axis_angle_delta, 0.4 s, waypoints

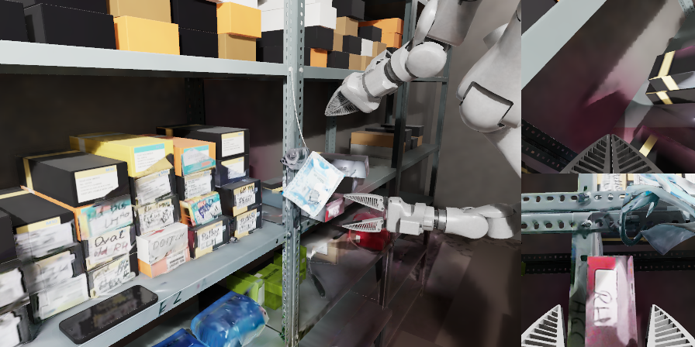R 354 -15 24, 93 35 -2, 2 0 100, 83. L 397 47 329, 84 -35 -41, -54 -58 -61, 0. Camera -103 945 397, 62 -74 -24, -77 -64 0

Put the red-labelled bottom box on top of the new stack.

right position: 4.1 0.7 0.2; rotation: 0.08 -0.58 -0.81 0.6; gripper: 8.6
left position: 0.0 0.0 0.0; rotation: -0.99 0.00 0.15 0.1; gripper: 0.0
